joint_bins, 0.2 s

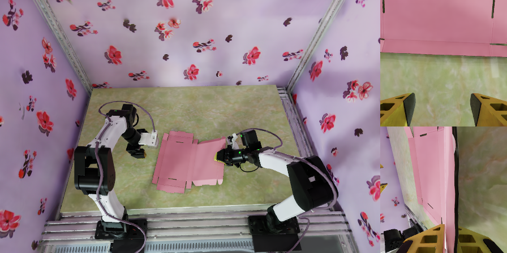R joints 17 88 37 -4 -45 42, 270 -93 78, 16 80 -57, -8 -57 -82, 2. L joints -5 101 77 -66 20 94, 313 221 105, -4 -34 -94, -99 14 -1, 55. Camera -150 43 986, 55 -2 -84, -3 -100 1

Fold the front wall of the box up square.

127 131 125 134 127 127 0 128 128 128 128 128 128 153
